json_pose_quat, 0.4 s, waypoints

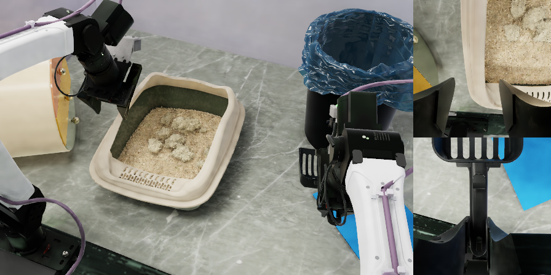R 187 -245 176, 42 15 -90, 30 -95 -2, 22. L 289 254 149, 35 3 -93, 6 -100 -1, 59. Camera -368 -250 903, 63 27 -73, 38 -92 -2
{"right": {"position": [0.187, -0.245, 0.176], "rotation": [0.043, -0.963, -0.145, -0.223], "gripper": 0.022}, "left": {"position": [0.289, 0.254, 0.149], "rotation": [0.011, -0.983, -0.031, -0.181], "gripper": 0.059}}

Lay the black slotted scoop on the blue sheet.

{"right": {"position": [0.247, -0.375, 0.087], "rotation": [0.107, -0.897, -0.230, -0.363], "gripper": 0.000}, "left": {"rotation": [0.010, -0.983, -0.031, -0.181], "gripper": 0.060}}
